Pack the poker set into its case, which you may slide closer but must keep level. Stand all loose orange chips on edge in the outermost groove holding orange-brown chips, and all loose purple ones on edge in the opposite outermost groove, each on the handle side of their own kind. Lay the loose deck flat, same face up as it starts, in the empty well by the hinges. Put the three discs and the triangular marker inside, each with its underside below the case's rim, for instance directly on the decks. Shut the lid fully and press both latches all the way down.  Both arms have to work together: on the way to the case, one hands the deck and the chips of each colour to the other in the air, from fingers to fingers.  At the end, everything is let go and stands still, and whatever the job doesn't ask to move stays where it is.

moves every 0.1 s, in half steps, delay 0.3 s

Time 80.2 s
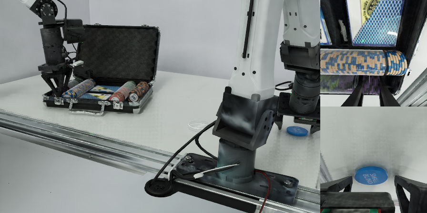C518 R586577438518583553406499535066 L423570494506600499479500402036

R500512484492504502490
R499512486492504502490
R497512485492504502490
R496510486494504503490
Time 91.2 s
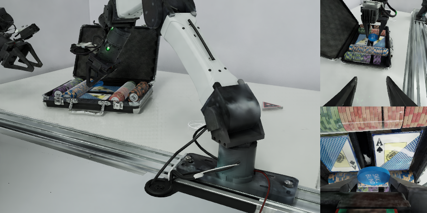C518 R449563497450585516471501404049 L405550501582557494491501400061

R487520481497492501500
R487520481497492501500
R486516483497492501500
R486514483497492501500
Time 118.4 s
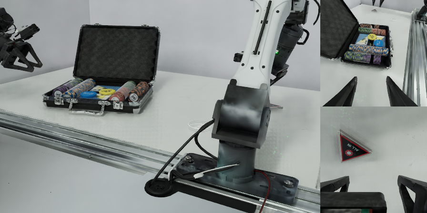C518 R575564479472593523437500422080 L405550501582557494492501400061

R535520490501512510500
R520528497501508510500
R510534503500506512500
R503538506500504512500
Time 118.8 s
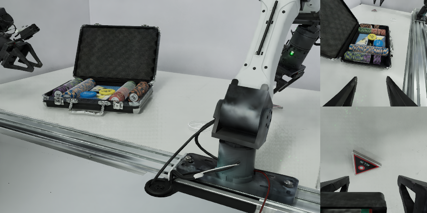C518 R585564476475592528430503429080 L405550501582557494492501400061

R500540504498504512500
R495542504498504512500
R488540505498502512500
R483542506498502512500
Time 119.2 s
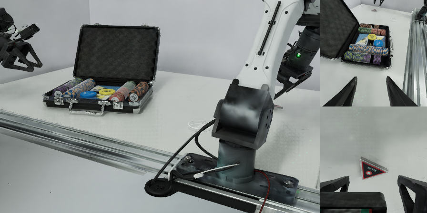C518 R589565476476592531428505431080 L405550501582557494492501400061

R477546503495500513500
R475546500494500515500
R475546495491500516500
R474542493491500516500
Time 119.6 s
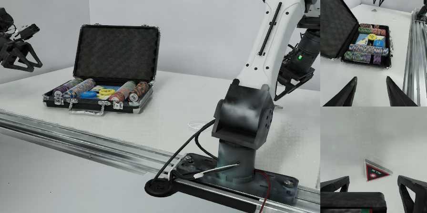C518 R591566478478591534427508432080 L405550501582557494492501400061

R474538493491500516500
R474536493491500516500
R474536493491500516500
R477532492492500514500
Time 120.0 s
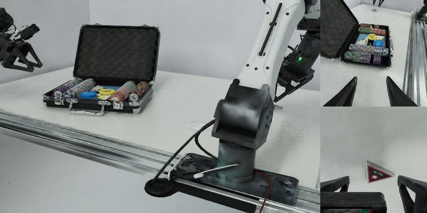C518 R591567478478591534427507432080 L405550501582557494492501400061

R481520494494500510500
R485506494497500505500
R489500496
R491500495
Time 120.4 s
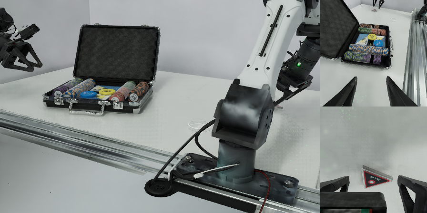C518 R589572478473591532426502432080 L405550501582557494492501400061

R496494500
R498492503
R501492503
R503492504
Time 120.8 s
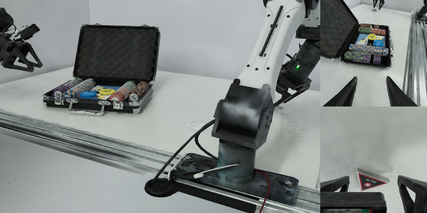C518 R588573477472591531426500433080 L405550501582557494492501400061

R503492502
R503492502
R503492502
R503492502
R502492501
R503492502
R502492501
R502492501
R502494501
R502494501
R502494501
R503496499
hold
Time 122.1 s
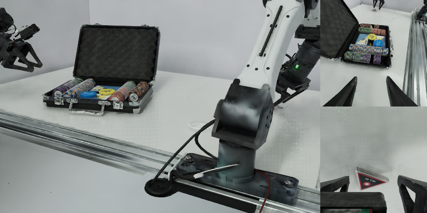C518 R587572477472591531426500432080 L405550501582557494492501400061

hold
hold
R494506506
R488510514
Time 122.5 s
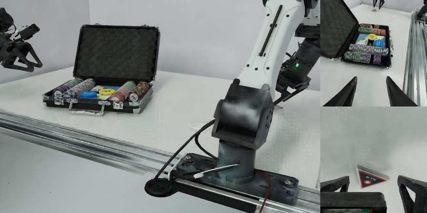C518 R587571477472591531426500432080 L405550501582557494492501400061

R477518524
R471528532
R476536530
R487544523
R499548511
R505550503
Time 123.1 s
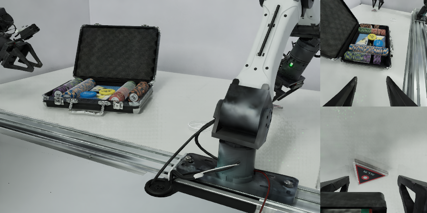C518 R583571481471591531427501431080 L405550501582557494492501400061

R504548500
R503546499
R504544497495502502500
R504544497495502502500
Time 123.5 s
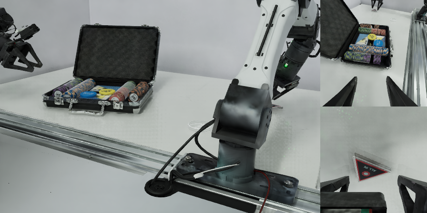C518 R582572482472590533427502432080 L405550501582557494492501400061

R503546495492500502500
R501548494492502502500
R502546492492502502495
R503536495493500501495
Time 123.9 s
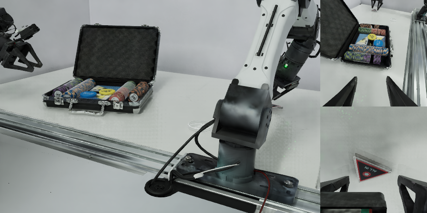C518 R582573483473590533427503432080 L405550501582557494492501400061

R503532495495500502490
R503532495495500502490
R503532495495500502490
R502528497496500500490
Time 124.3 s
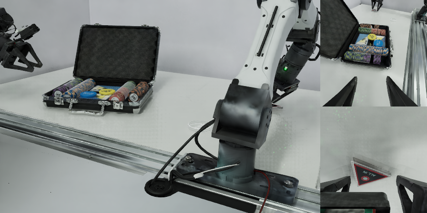C518 R582574482472591532427501432074 L405550501582557494492501400061

R504516497498500499490
R504508497498500499490
R504510497498500499490
R504508497498500499495
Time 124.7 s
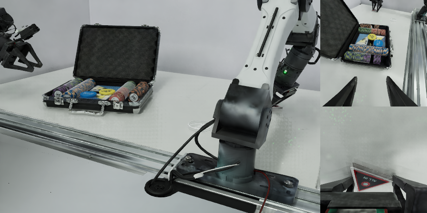C518 R582577482471591531427500432060 L405550501582557494492501400061

R504508497498500499495
R505502498498500499495
R504494500501500498505
R504480500
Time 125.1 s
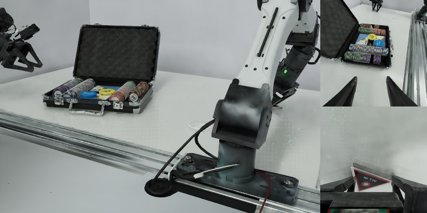C518 R582577482471591531427500432059 L405550501582557494492501400061

R504466500
R504458500
R504450500
R474444501504502500500
R443442503508504502500
R427440503510504503500
R410430509515504502500
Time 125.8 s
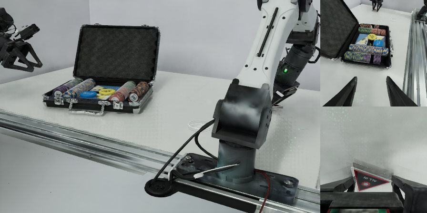C518 R582576481471591529426499432059 L405550501582557494492501400061

R410428518520506502500
R410428521524510502500
R438432525522508501500
R437432527524510502500
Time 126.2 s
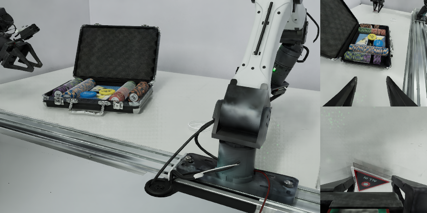C518 R569575478469591527426495433059 L405550501582557494492501400061

R431432528526510503500
R414436518525510505500
R430434523523506504500
R431432528525508505500
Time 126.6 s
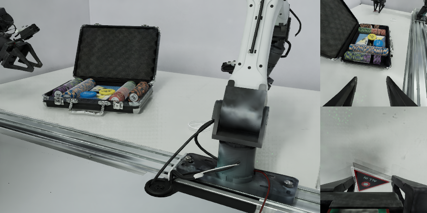C518 R559573479470590532424497435059 L405550501582557494492501400061

R431434528523510504500
R416440519522510506500
R430440518520508505500
R433438522521510503500
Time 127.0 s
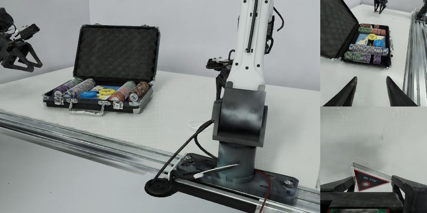C518 R548570479470588535423499437059 L405550501582557494492501400061

R436440524520512502500
R420442519520514502500
R432444519520510502500
R435444518517512503500
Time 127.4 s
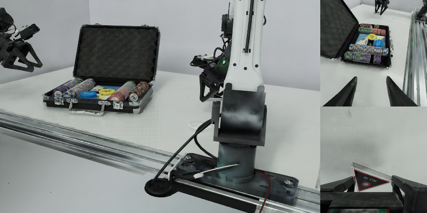C518 R537569479469587538421499439059 L405550501582557494492501400061

R435444521517516503500
R420444519515516502500
R431446516517512503500
R435446518514514503500
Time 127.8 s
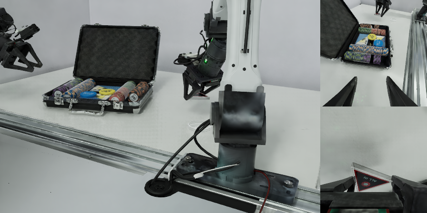C518 R525567479470587540419500441059 L405550501582557494492501400061

R436448519514518503500
R423448519512518502500
R429446520514514503500
R431444525514516503500
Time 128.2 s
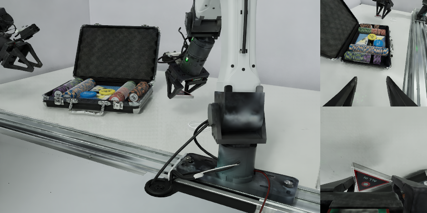C518 R514567479472587541417500444059 L405550501582557494492501400061

R432442531512520502500
R417442534512520502500
R430452527510514503500
R433468517501518503500
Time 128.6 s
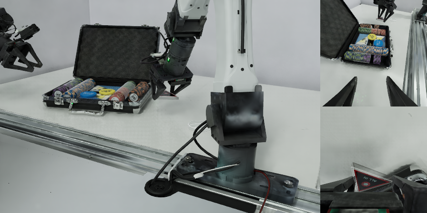C518 R502566478476588541414501448059 L405550501582557494492501400061

R438478513496522500500
R422474516496522500500
R430470511499516502500
R433472508497518501500
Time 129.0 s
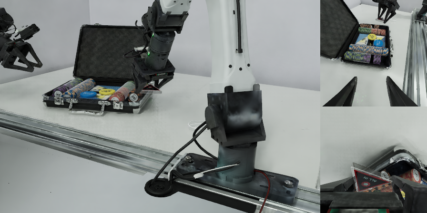C518 R491563479477588543413501451059 L405550501582557494492501400061

R438474509496520500500
R421474513494522499500
R433474506496516500500
R434476500496518500500
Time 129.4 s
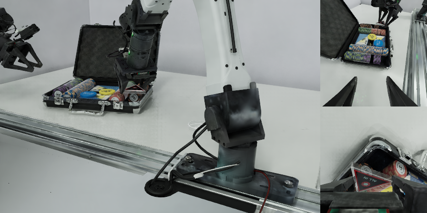C518 R479563480481590540410500456059 L405550501582557494492501400061

R441474499495520497500
R434472507495520497500
R436474503497516498500
R451482498497514498500
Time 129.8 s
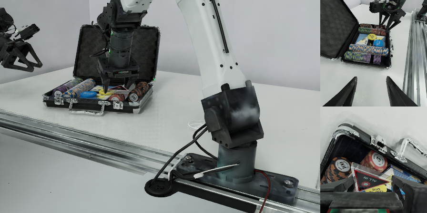C518 R467564480485592537407499463059 L405550501582557494492501400061

R468486496497514498500
R474486501498514499500
R475484504500512500500
R476482505501508498500
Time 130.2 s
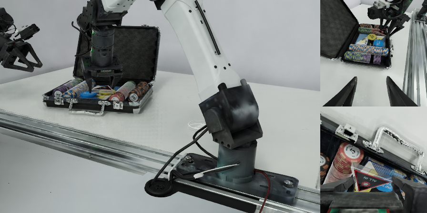C518 R457564480487593534406499467059 L405550501582557494492501400061

R477478503503506499500
R485480503504506500500
R492484502504504500500
R494488506506504501500
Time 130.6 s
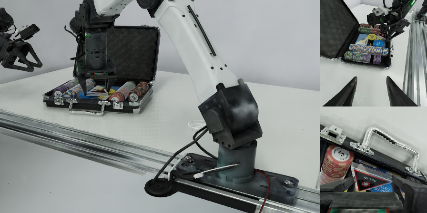C518 R453566480490594532404499471059 L405550501582557494492501400061

R496488507506504501500
R496488507506502501500
R496486507506502501500
R496484507506502501500
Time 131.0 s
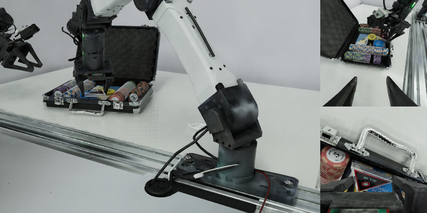C518 R453567480490594531404499472059 L405550501582557494492501400061

R496486507506502501500
R496486507506502501500
R496486507506502501500
R494486506
R495486504
R495488502
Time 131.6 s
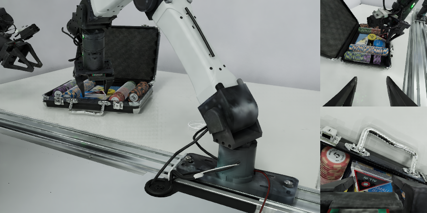C518 R453567480491594532404500472059 L404550501582557494492501400061

R496488503
R496488503
R498488503
R498490503
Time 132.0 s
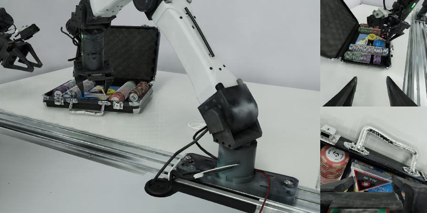C518 R452567480491594533404500473059 L404550501582557494492501400061

R499490502
R499490502
R499490502
R499490502
R499490502
R499490502
R499490502
R499490502
R499490502
R499492502
R499492502
R499494502
R499496502
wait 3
R500504500
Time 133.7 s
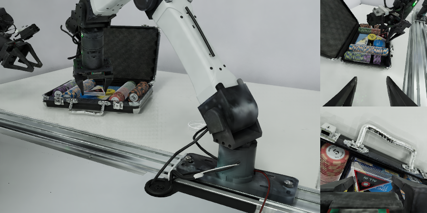C518 R452566481490594534404500473059 L404550501582557494492501400061

R501506498
R500514496
R501520494
R505526491
R507532488
R507532488
R506528490
R506524490
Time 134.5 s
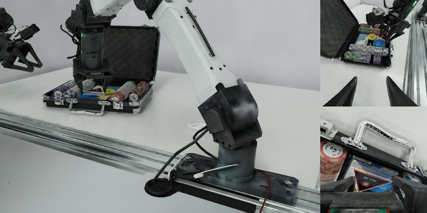C518 R452566481489593535404499473059 L404550501582557494492501400061

R507526488
R508526486496500495514
R508526486496500495510
R508526486494500494506
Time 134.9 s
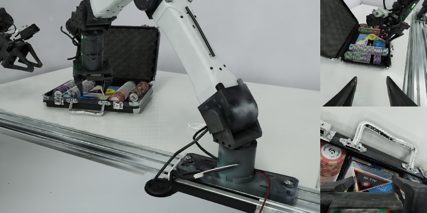C518 R451567482489593536404499473059 L404550501582557494492501400061

R511524485494500494500
R510522487496500495500
R507518488496500495500
R504510493
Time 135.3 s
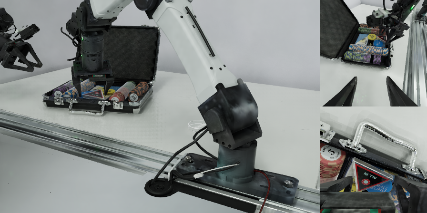C518 R451568481489593536404499473068 L404550501582557494492501400061

R502502492
R502498492
R502486492
R502474492
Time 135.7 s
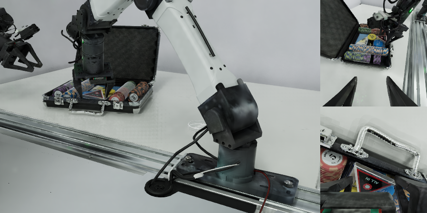C518 R452569481490593536404500473068 L404550501582557494492501400061

R502460492
R500448491
R498444495
R498442499
R525452489504498505512
R552464477506498506512
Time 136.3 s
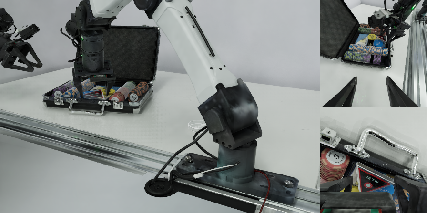C518 R453566479492594533404501473068 L404550501582557494492501400061

R571474467509498505508
R574478475512496507500
R570482489517496510500
R574490491517496510500
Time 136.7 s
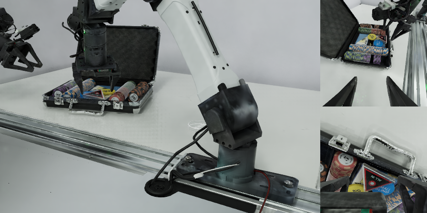C518 R459562472493594532404502472080 L404550501582557494492501400061

R550492501514496508500
R547490501513494510500
R547490499515494511500
R567500483514492508500
